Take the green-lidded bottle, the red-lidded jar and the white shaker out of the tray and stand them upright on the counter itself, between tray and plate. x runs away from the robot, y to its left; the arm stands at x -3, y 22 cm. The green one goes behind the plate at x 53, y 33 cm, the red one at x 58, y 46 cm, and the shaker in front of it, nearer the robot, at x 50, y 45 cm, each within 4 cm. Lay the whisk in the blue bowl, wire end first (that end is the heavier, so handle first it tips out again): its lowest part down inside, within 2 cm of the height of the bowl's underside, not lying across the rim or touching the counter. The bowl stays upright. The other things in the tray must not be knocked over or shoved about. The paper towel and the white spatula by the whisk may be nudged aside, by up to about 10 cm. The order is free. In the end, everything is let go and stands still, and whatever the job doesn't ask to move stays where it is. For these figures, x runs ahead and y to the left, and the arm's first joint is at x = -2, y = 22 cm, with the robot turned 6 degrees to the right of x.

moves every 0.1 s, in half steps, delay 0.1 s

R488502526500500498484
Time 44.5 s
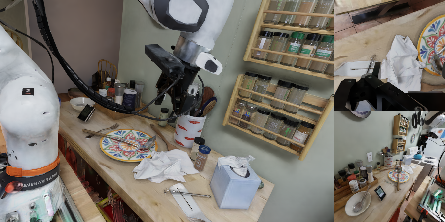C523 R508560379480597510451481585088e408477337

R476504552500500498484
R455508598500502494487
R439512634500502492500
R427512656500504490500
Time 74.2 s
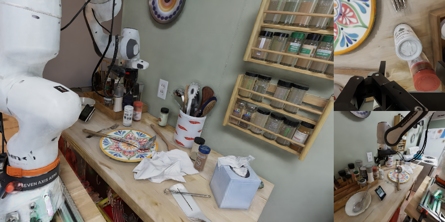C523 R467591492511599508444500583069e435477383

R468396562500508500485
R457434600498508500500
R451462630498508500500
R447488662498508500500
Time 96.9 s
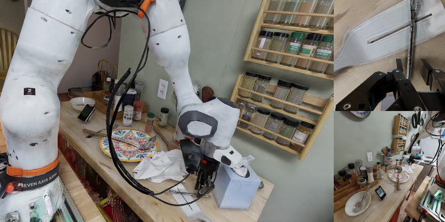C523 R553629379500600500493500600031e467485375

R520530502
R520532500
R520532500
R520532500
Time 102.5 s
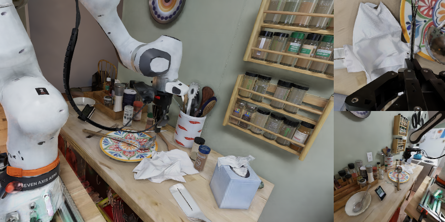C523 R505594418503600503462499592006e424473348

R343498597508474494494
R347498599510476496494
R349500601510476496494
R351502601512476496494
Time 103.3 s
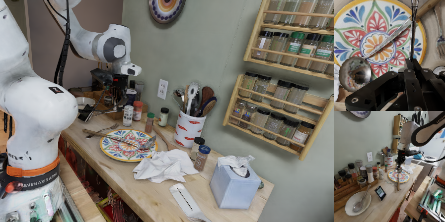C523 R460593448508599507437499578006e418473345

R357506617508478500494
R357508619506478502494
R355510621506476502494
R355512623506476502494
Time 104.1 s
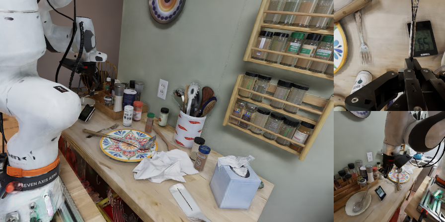C523 R417592479509599514419499558006e421473366

R353512625504476500494
R351514623502476500494
R349514621500476500494
R347520621498476500494
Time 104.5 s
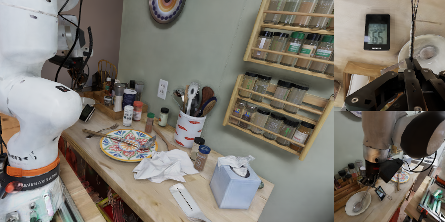C523 R396592496509598519412500547006e424477383

R347528623498476502494
R353538617498480502494
R361546611498486502494
R381548597498492502494
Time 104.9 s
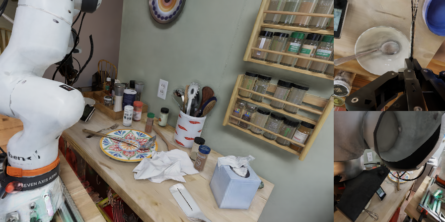C523 R375595511508598520407501536006e423486401

R400548585
R424538566
R442528552
R462514534
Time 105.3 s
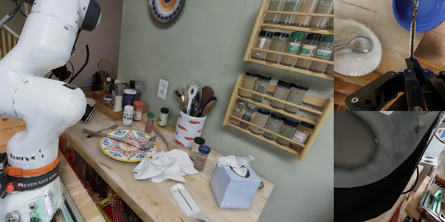C523 R362602522508598519406501534006e419497414

R476504522
R484498512
R488496506
R490496502
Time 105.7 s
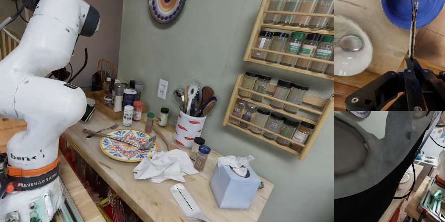C523 R359603525507598519406500534006e417501418

R494500498
hold
hold
hold
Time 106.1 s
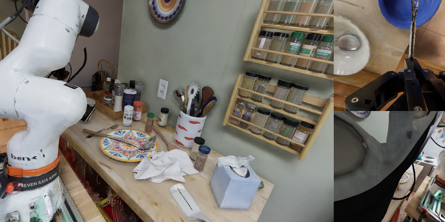C523 R358603525507598519406500534006e417501418

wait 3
R498512500510500498494
R498524500520500494494
R496536500528500492494
R496542494532500490494
R498538490534500490494
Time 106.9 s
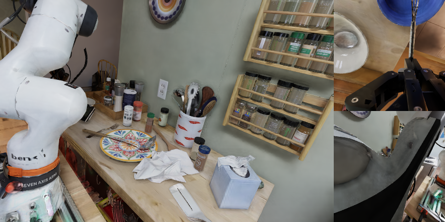C523 R358607527511595528406501534006e415501418

R500532490532500492494
R502522488524500496494
R504512486514500498494
R504506488508500500494
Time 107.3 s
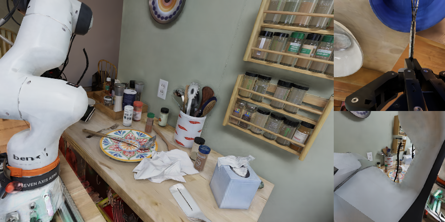C523 R357614527516590541406502534006e411502417

R504506490
R502508490
R500510488
R498508490
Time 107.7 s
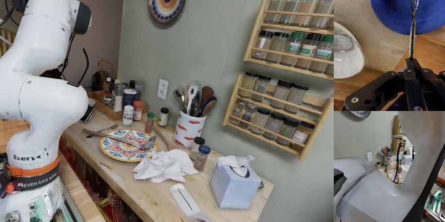C523 R358615527517589542406502534006e410502417

R496506490
R496504492
R496502492
R496502492
R496502492
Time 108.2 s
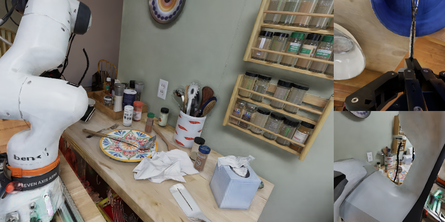C523 R358616527517589542406502534006e410502417

R498502492
R500500494
R502496494
R502494496
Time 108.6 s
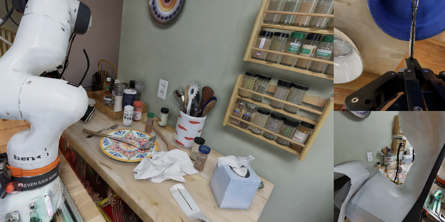C523 R358617526516589543406500534006e410502417

R502492498
R502494498
hold
hold
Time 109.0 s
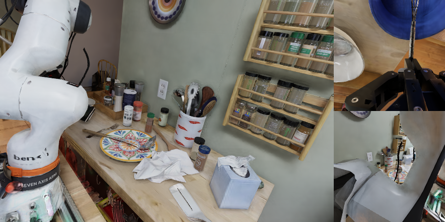C523 R358616526516589543406500533006e411501417

hold
hold
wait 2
R500502502500500500520
R500502502500500500520
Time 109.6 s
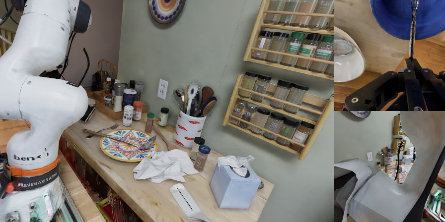C523 R358616526516589543406500534006e411501416

R496476490500500500519
R490450480500500500509
R488418468482500506500
R486396456464500512500
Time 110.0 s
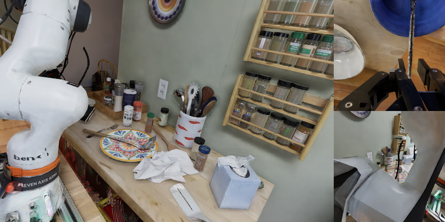C523 R357613525515589544406500534026e411500415

R490382452450500516500
R492378460444498520500
R492398470448496518500
R486420476454494518500
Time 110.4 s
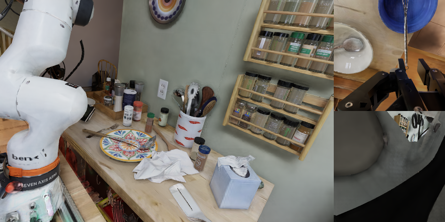C523 R357596519510596524407500536025e415494411

R484458486468494514500
R482484492478494510500
R482502498486496508500
R484510498488496508500
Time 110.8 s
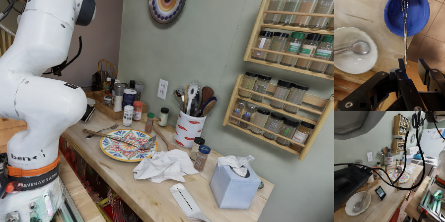C523 R357587517506599513407501536025e416494411

R486508500490496508500
R486504500490496508500
R490500502492496506500
R494498502494498504500
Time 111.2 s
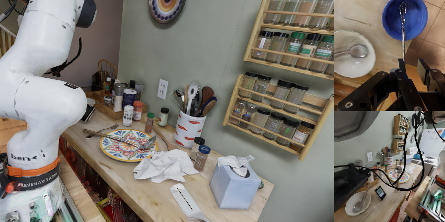C523 R355588517504599510406501534025e416495412

hold
hold
hold
hold
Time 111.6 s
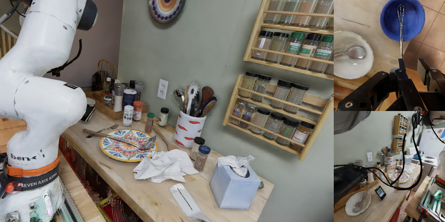C523 R355588517502600507406500534025e417496413

hold
hold
hold
hold
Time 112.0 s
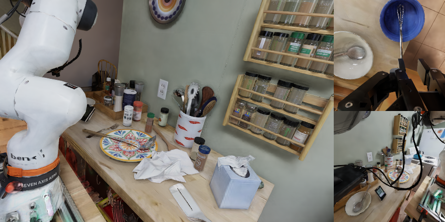C523 R354588517502600507406500534025e417496414

hold
hold
hold
hold
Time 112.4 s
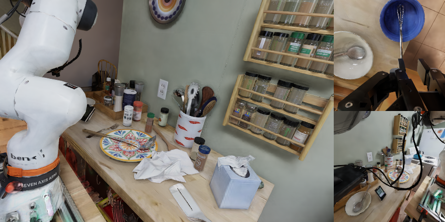C523 R354588517502600507406500534025e417496414

hold
hold
hold
hold
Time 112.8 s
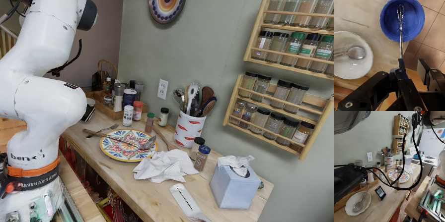C523 R354588517502600507406500534025e417496414

done
